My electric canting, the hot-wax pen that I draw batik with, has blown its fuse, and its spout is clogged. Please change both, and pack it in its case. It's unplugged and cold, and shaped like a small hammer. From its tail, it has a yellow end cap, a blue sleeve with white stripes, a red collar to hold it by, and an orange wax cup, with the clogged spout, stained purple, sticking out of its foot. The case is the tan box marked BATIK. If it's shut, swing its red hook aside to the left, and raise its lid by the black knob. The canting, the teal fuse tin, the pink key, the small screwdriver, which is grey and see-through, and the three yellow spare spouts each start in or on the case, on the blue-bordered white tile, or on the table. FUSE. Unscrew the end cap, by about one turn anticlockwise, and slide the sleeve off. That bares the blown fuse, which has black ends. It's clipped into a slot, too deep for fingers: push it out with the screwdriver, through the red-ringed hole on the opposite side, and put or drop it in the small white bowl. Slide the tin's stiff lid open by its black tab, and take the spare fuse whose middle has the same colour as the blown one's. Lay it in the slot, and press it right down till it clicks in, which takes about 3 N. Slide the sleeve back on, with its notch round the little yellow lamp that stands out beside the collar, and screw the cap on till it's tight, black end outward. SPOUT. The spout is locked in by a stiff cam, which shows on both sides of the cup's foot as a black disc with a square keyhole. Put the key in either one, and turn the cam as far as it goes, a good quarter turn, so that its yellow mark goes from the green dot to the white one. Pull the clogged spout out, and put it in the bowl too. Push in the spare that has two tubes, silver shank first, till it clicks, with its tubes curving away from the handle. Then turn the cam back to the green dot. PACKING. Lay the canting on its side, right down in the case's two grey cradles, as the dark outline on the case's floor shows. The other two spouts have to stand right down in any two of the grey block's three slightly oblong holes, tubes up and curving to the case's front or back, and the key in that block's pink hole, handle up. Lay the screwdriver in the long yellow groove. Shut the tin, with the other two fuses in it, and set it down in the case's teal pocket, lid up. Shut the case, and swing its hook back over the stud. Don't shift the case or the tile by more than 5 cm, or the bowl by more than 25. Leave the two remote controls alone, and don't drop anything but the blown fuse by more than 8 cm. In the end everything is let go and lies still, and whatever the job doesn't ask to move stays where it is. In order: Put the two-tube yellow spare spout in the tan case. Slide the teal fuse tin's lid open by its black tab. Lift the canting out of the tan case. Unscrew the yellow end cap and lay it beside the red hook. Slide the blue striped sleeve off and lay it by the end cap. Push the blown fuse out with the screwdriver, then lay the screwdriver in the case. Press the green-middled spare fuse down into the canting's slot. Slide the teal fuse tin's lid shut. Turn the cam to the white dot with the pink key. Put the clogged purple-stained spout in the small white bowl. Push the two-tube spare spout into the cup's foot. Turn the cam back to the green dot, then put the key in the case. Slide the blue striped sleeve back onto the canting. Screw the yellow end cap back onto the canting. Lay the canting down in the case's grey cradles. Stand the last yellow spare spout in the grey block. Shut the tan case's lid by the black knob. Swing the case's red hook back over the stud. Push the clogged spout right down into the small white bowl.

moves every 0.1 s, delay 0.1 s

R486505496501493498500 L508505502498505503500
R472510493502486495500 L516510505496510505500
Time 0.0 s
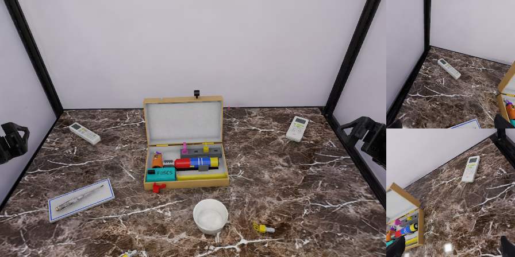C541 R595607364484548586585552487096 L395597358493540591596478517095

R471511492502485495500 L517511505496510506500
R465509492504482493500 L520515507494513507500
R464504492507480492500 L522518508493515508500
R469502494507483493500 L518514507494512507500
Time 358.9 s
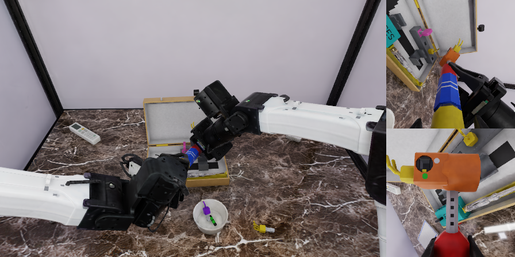C541 R502631381458580542565559452030 L493619355533536587516407533054

hold
L500500500499500500468
L500500500499500500468
L500500500500501500479
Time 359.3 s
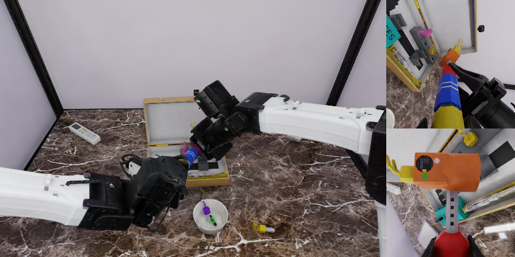C541 R502631381458580542565559452030 L493619355533537587516407533030

L501500500500501500492
L501500500500501500492
L501500500500501499493
L501500500507508518490
L501500501514516538490
L501500501521523555490
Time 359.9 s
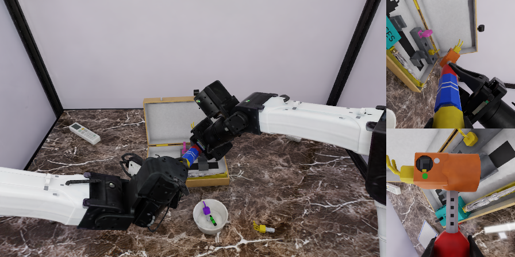C541 R502631381458580542565559452030 L493619355533537587527408529030

L501500501524527564490
L501501501526529569490
L501500501527530571490
L502501501527530572490
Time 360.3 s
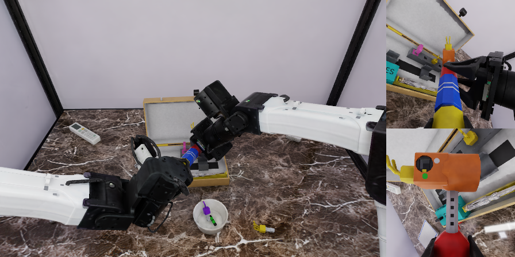C541 R501631381457580541565559452030 L493619355533537587578437498030

L502501502527530572490
L502501502527531573490
R501500502 L502501502527531573490
R501499502 L503501501527531573490
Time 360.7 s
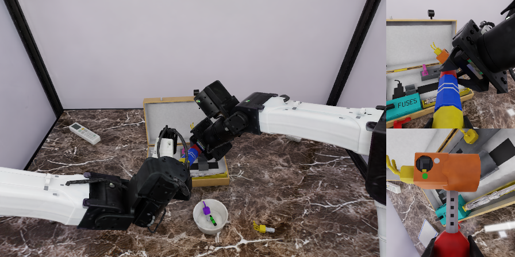C541 R501631380457580541565559452030 L493618355532537587593501465030

R502499502 L503501501527531573490
R502499502 L503501501527531573490
R501500502 L503501502527531573490
R501500501 L504501502527531572490
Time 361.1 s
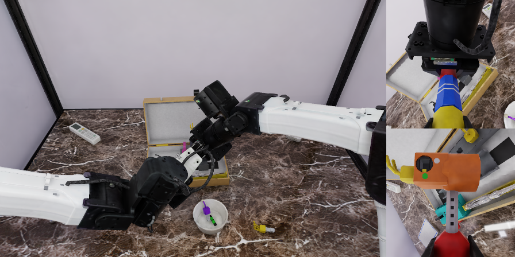C541 R501631380457580541565559452030 L494618355532537587557566451030

R501500502 L504501502527531572490
R502499502 L504501502522525557490
R502500502 L504501502517519543490
R502500502 L504501502512514531490
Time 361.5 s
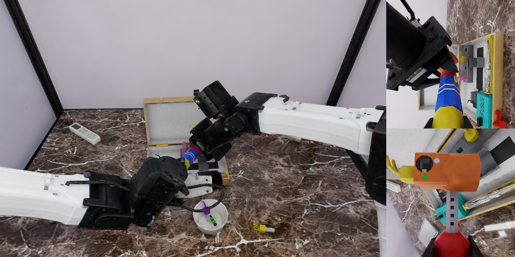C541 R501631380456580541565559452030 L494618355532537587498592461029

R502500502 L504501502509511524490
R502500502 L504501502508510520490
R502500502 L504501502508509519490
R502500502 L504501502507509518490
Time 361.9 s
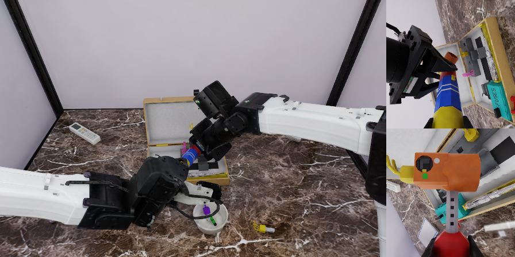C541 R501631380456580541565559453030 L494619355532537587474592470029

R502500502 L504501502507509518490
R502500502 L504501502507509517490
R501500502 L504501502507509518490
R501500502 L504501502507508518490
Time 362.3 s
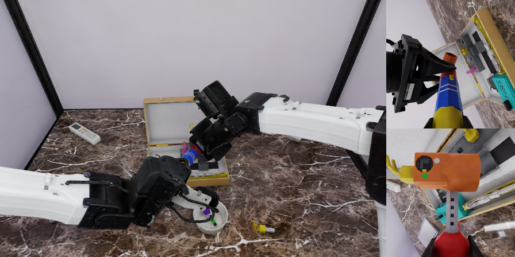C541 R501631380457580541565559453030 L494619355533537587457588478029

L504501501508508518490
L504500501508508518490
L503500502508508518490
L503501503508508519490
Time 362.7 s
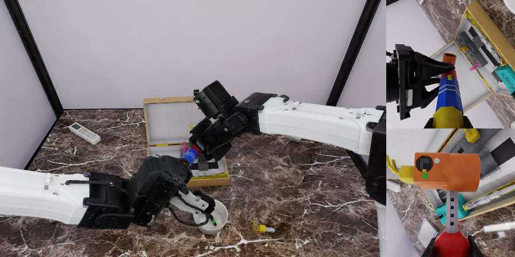C541 R501631380457580541566559453030 L494619355533538587443581486029

L502500503508508519490
L502500503508508519490
L502500503509508519490
L502500503509508519490
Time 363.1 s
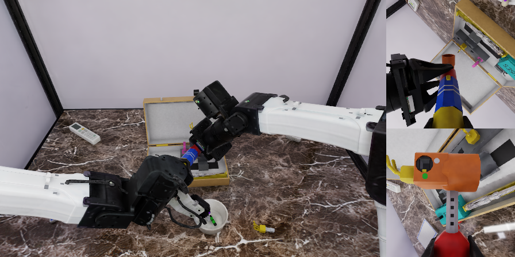C541 R501631380457580542566559453030 L494619355533538586430572495030

L502500503509508520490
L500500500500500500490
L500500500500500500490
R501501498
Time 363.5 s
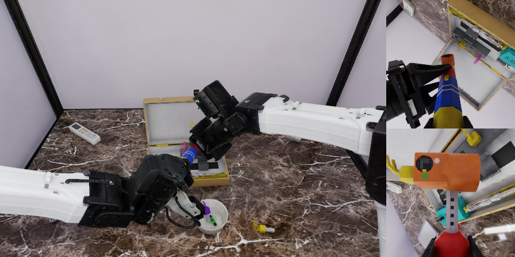C541 R501630381457580542566560454030 L494619355533538586425566500030

R500501498
R500501498
R500496498 L500495500
R500491498 L500490500
R500486498 L500485500
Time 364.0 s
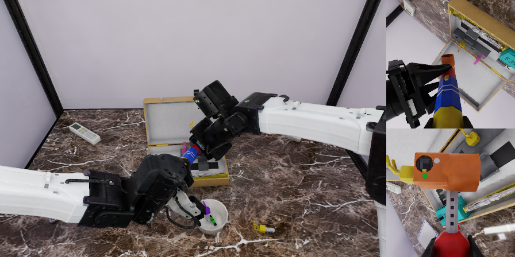C541 R501630381458580542566559453030 L494619355534538586426567500030

R500484498 L499483500
R499489498499500501529 L499488500
R499494498499500501529 L499493500
R499498498498499501523 L499497500
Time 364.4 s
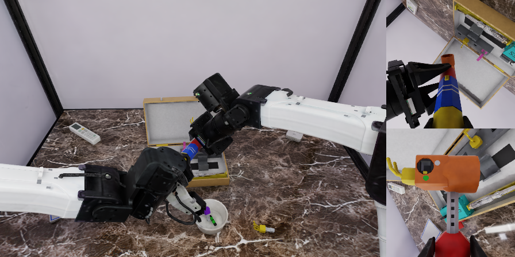C541 R502625382459580544563560451057 L494616355533539586424565499030

R496502492498496500500 L501494501
R493502490498495500500 L503492501501500497490
R493502490498494500500 L503492501501500497490
R494502491499495500500 L503491501494491477490
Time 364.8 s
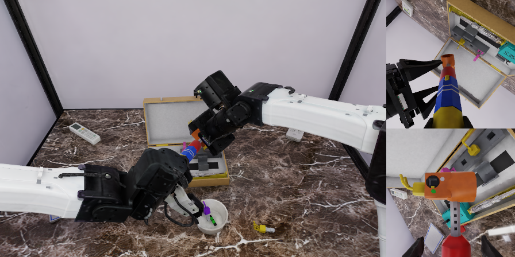C541 R503625383460580545563560450057 L493616355532540586424564499030

R494502492499496500500 L502492501486483458490
R495502494 L502494501480475441490
R495502494501498499500 L501495500476471432490
R496502494 L501494501474469428490
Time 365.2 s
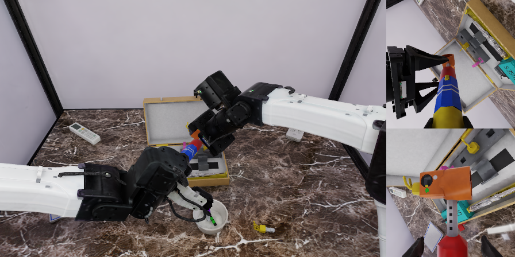C541 R503625382459580544563559450057 L494615355533539586456587477030

R496502494 L501494501473468425490
R497502495502500498500 L501494500473468425490
R498502497502500498500 L500496500472468424490
R500503499503501498500 L500496500472468424490
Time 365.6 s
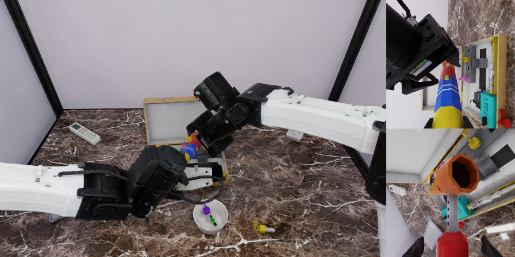C541 R501625381459580543564559451057 L494614356533539586527584452030

R502503501503502498500 L500496500472468424490
R503503502503503498500 L500496500472468424490
R501498502503502499500 L500495500472468424490
R498496501503502500500 L500495500472468424490
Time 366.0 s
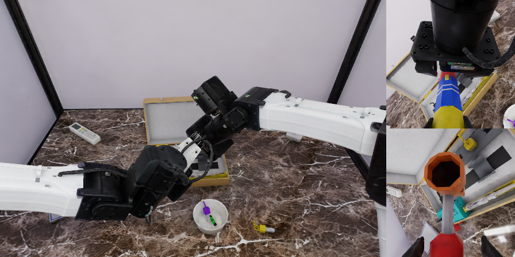C541 R502627380462581545566558451057 L493614356533539586583532454030

R498496501502502501500 L500495500472468424490
R498496501 L500495500472468424490
R498496501 L500495500472468424490
R499497501 L500495500479476444490
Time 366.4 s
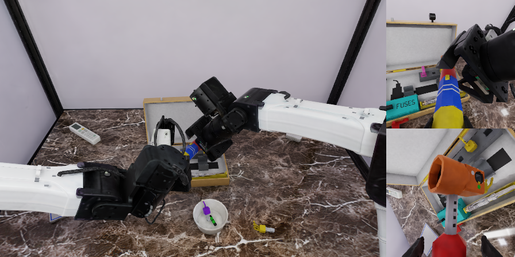C541 R502627380463580546566558452057 L493614356533539586590461483030

R499497501 L500496500487484463490
R499497500 L500496500493492481490
R499498499 L499498500497496490490
L499499500498498495490
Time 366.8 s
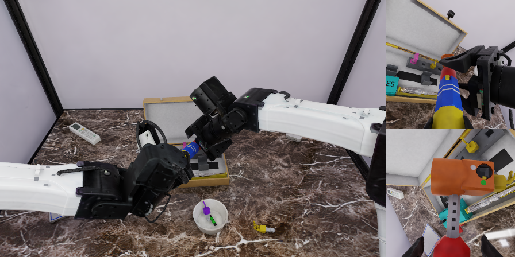C541 R502627381462580547565559452057 L493613356534538586576436499030

L499499500499498497490
hold
hold
hold
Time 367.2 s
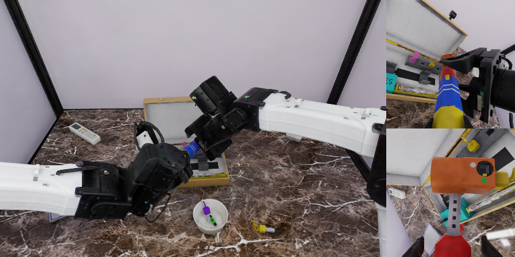C541 R502626380462580547564559452057 L493613356534538586574433501030

hold
R501500498499501499493
R500499496497502499493
R500499496497502499495
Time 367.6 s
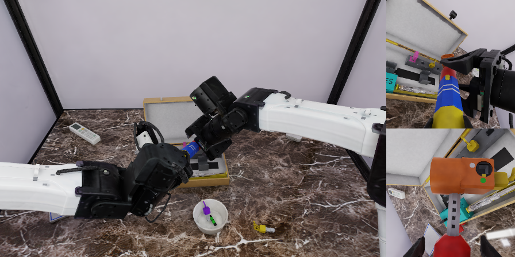C541 R502626380462580547564559451051 L493613356534538586574433501030

R500498497497502499500
R500498499498501499467
R500498500499501499466
R500500500499500499479
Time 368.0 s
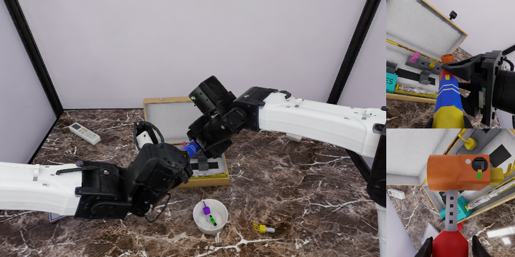C541 R502626380463580547563559449030 L493613356534538586574433501030

R501501500499500499489
R501501500499500499489
R500501500499500499489
hold
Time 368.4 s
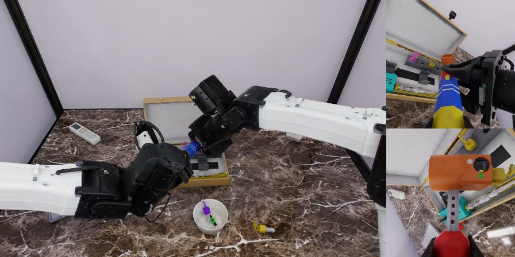C541 R502625379463580547563558449030 L493612356534538586574433501030

R499502500 L499502501
R498504500 L498503501
R498504501 L498504501
R498504501 L498504501
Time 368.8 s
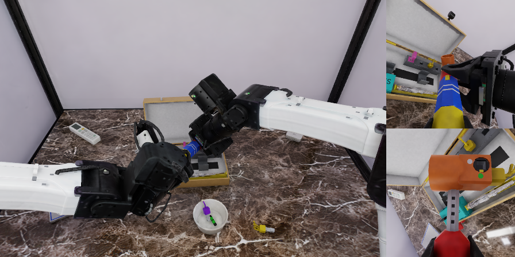C541 R502625379464581547564558449030 L493612356534538586574433501030

R498504500 L498504501
R498504500 L498504500
R499504500 L499503500
R499504500 L499504500
R499503500 L499503500
R499503500 L499503500
R500503500 L500503500
R500502500 L500503500
L500502500
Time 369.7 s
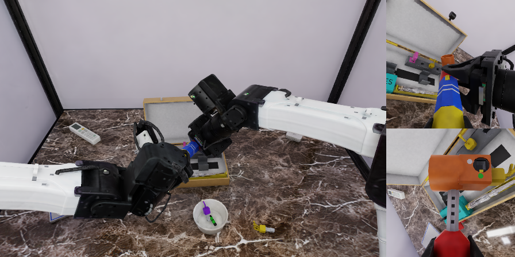C541 R502625379463581546564558449030 L493612356533538586574433501030

hold
hold
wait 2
L501501499500501500520
L501501500500501500520
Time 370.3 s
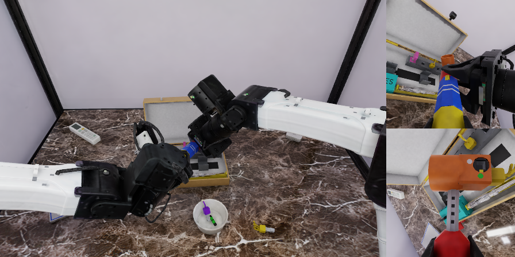C541 R501625379463581546563558449030 L493612356533538586574433501032

L501501499500501500516
R501497501 L501504498
R501495501 L500505498
R501495501 L500505498
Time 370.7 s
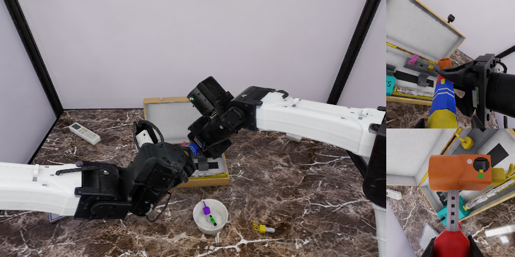C541 R502627379464582545564557448030 L493612356533536587574433500048

R501495501 L496499487
R501495501 L492493475
R500495501 L487492470502506501500
R501496501 L483493469506511502500
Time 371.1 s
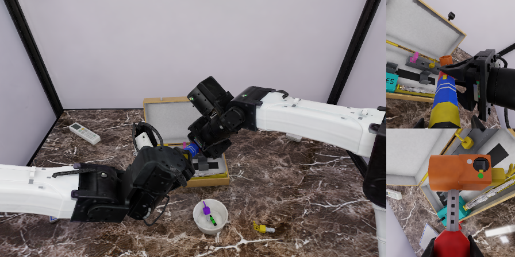C541 R502627379464582545564557448030 L492611351536537586575433498048

R501496500 L480503480509514503500
R501496500 L484508487512517504500
R501498505504494499490 L496512493514521503495
R502500510508487497490 L505513495515524502495
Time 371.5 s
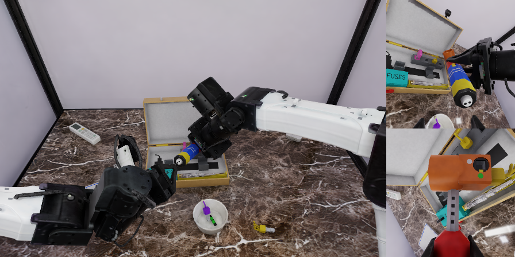C541 R502627379464582545565556448030 L483616345545532583578440482047

R501502513511480496490 L513511502515525501493
R498501514513476496490 L517508504516526499500
R496496516514473497490 L522504505516527498495
R493493515515472497490 L525507505517528499500
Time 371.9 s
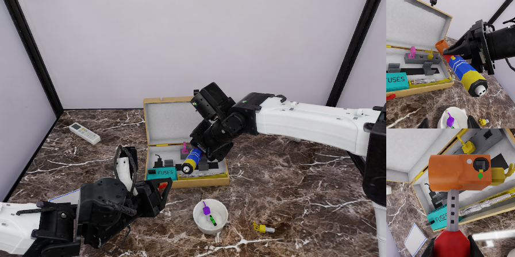C541 R503632382463582544576554464030 L482624347559526577575447460040

R490492514515471498490 L527508505517529500495
R490495513515470497490 L527507504517530500500
R490498512515470497490 L527505502518531499500
R490500513514470496490 L526503501518531498500
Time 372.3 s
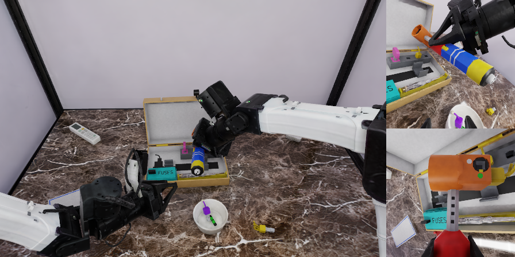C541 R503632385456578543584553491030 L486633352573522565567457439035

R490503512514470496490 L526504500518531498500
R489506513514470495490 L526504499518531499500
R487510513513470495490 L522495496515525497500
R487514513513470494490 L519484494512518495500
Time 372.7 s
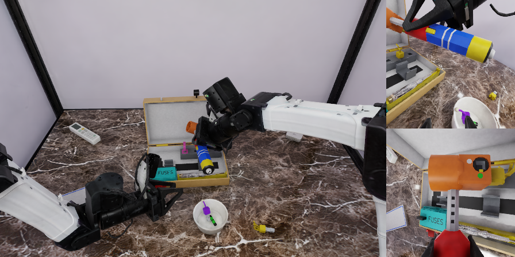C541 R503632388450576541586547518030 L490642354585521549553467422035

R486514513513469494490 L516476494509512493500
R484509514514469496490 L513477497507508493500
R482503515514469497490 L511481499505506494500
R482502514514469498490 L510483500504505494500
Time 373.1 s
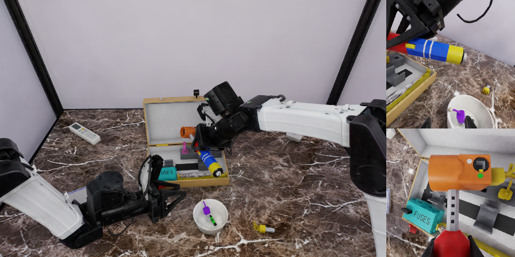C541 R502638390447578534582537543030 L492639353589517543546471416035

R482503513514469497490 L508486501503503495500
R484507509513469496490 L504494501501502498500
R484510507512470495490
R485512504511470495490 L499504501
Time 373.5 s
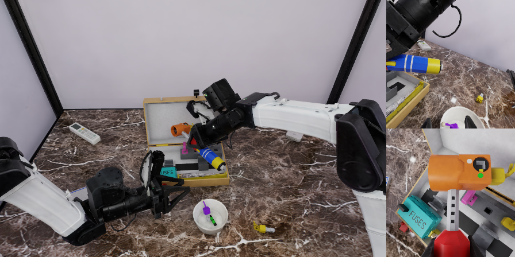C541 R498639394442576530570527566030 L494634353591510540542471414035

R485513503511470495490 L499505502
R486513501510470495490 L499505501
R484513499510469495490 L499504501
R483513496510469495490 L499503501
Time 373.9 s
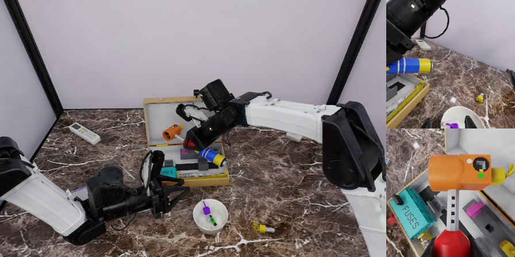C541 R495642396441577524553514584030 L494635353591511540542471414035

R483513495510469495490 L499502501
R485515493510469494490 L500502500
R485515492509469494490
R487516491509469494490
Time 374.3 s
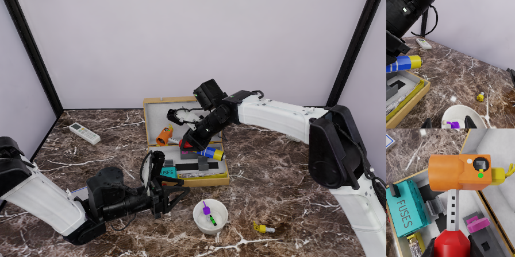C541 R492644397441579519531500595030 L494636353591512540542471414035

R488517490508469494490
R489519488508469494490
R490519488505475496490
R492519487502480497490
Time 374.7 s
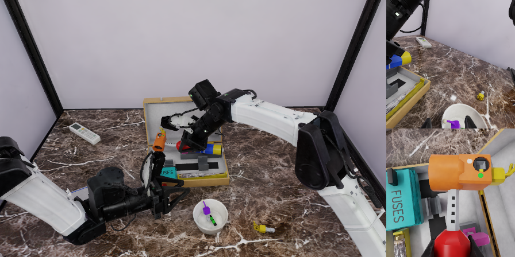C541 R490648398443581514508488599030 L494636353591513540542471414035

R493518486499485499490
R492515488499488501490
R491514489499489502490
R491515489498490502490
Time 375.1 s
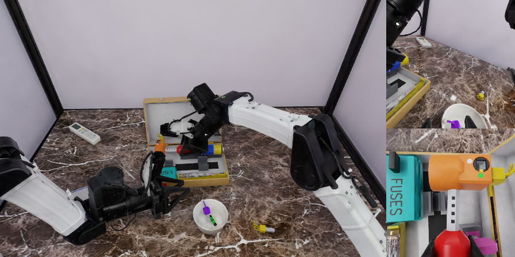C541 R491651397445583512499485599030 L494636353591513540542471414035

R491515489497492502490
R491514490496493502490
R491515490496494502490
R491514490496494502490
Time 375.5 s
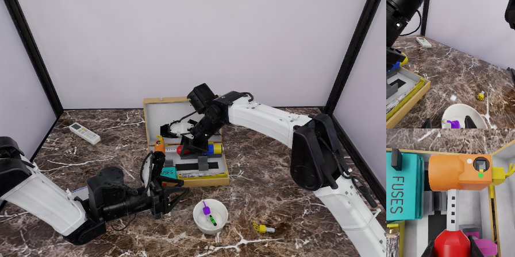C541 R491651397445583511496484599030 L494636353591513540542471414035

R491512490496494502490
R491511490496495503490
R492509491496495502490
R493504493497497502490
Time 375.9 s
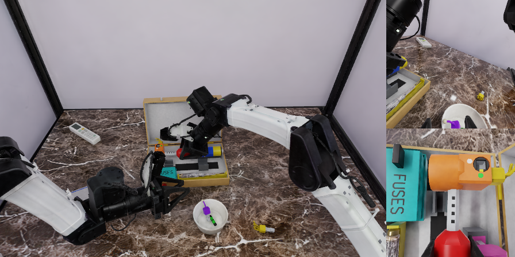C541 R490654396444583508494487599030 L494636353591513540542471414035

R494499495499498502490
R496495498
R498493500
R500494502
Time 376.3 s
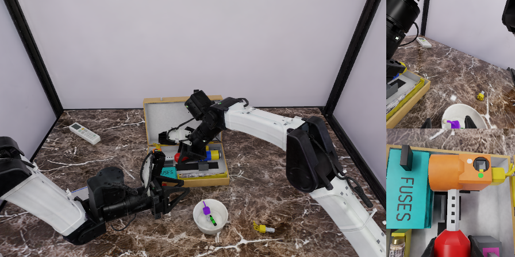C541 R488656394443582504491489599030 L494636353591513540542471414035

R501494503
R501494503
R501494503
R501495502
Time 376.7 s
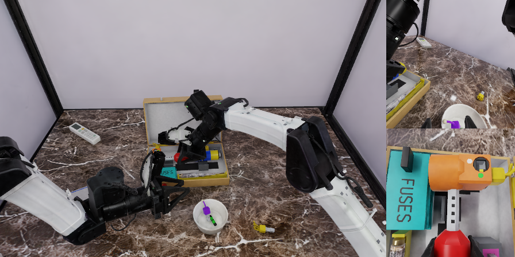C541 R488656394443582505491488599030 L494636353591512540542471414035

R501495502
R501495502
R501495502
R501496502
R501496501
R501496501
R501496501
R501496501
R501496501
R504497503
R506499504
R506501503
R504504501
R504508501
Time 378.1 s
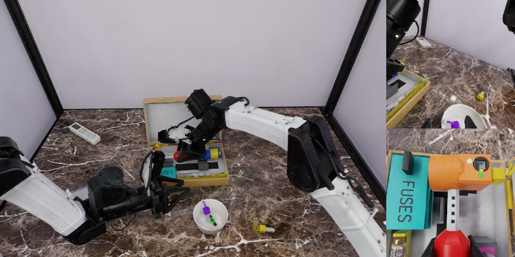C541 R488654394442582505491487599030 L494636353591512540542471414035

R504511501
R504513501
R504514501
R503511502
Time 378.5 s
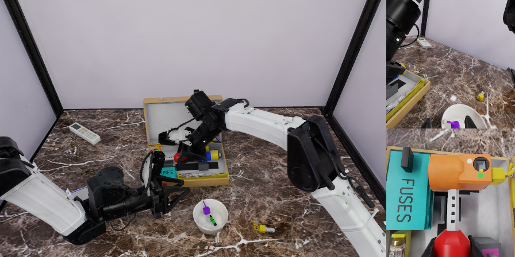C541 R488657394443582505491488599030 L494636353591512540542471414035

R502512502
R503514502
R503514501
R504515501
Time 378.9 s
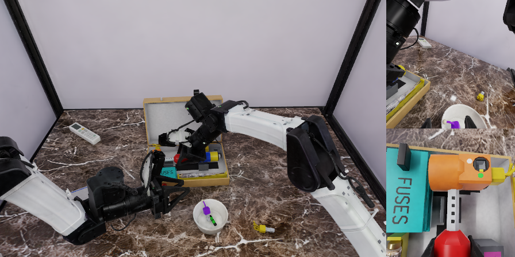C541 R488658394442581506491487599030 L494636353591512540542471414035

R503515501
R504515501
R504514501
R504511501
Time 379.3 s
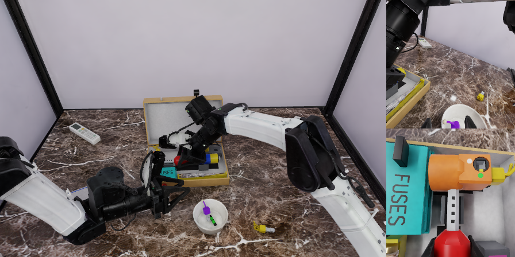C541 R488660394442581506491487599030 L494636353591512540542471414035

R503509501
R504509501
R504510501
R504510500
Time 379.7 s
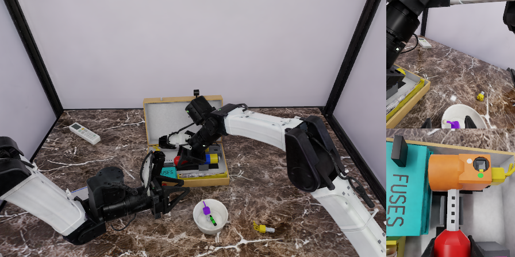C541 R488660394442581506492487599030 L494636353591512540542471414035

R504509500
R504509500
R503506501
R501505500
